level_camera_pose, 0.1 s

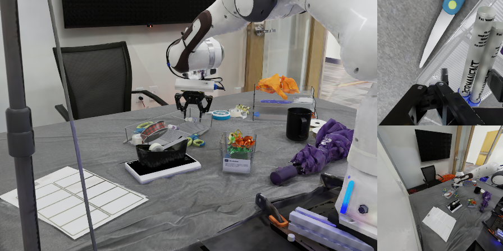R 16 457 1379, -3 99 11, -99 -5 13, 54. Camera 502, 0 33 94, 100 0 0
R504614595497599511401495513054

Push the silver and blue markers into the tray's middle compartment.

R502616598494599513401492514053
